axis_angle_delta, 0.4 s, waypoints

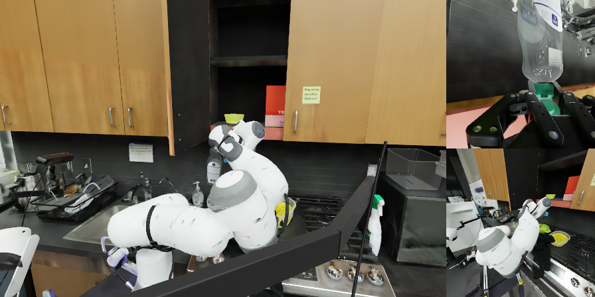R 529 82 610, 47 81 -36, -85 52 5, 30. Camera -487 -521 861, 85 48 -22, 49 -87 0

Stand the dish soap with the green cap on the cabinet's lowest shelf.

position: 2.4 -5.1 17.2; rotation: 0.46 0.82 -0.35 4.0; gripper: 0.0
